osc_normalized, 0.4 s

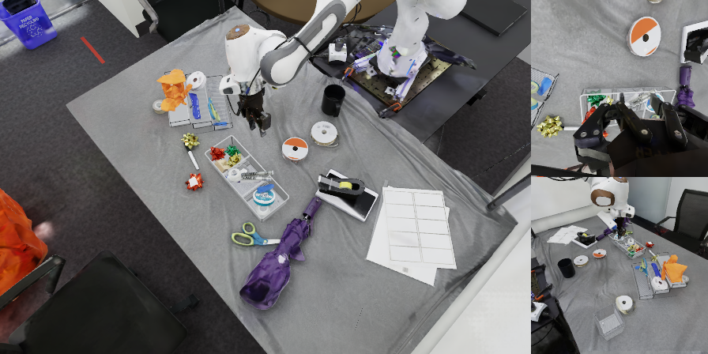R 684 -84 170, 7 28 -96, -2 96 28, 52. Camera 1107 418 1129, -30 -33 -89, -74 67 0

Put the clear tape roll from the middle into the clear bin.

[0.230, 0.027, -0.118, 0.015, -0.007, -0.038, -0.18]
